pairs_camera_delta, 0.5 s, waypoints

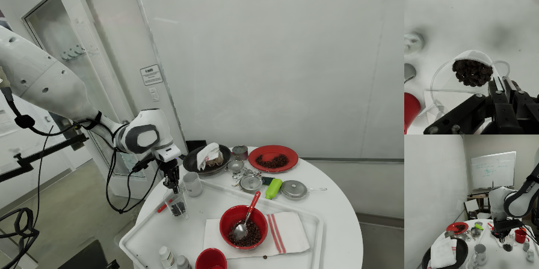R -103 230 667, 23 93 29, 16 -33 93, 4. Camera 597, -24 -89 -39

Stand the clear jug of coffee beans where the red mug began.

position x=+130 y=-103 z=+49 rotation rx=-1.8 ry=-7.7 rz=-3.1 grip=-4
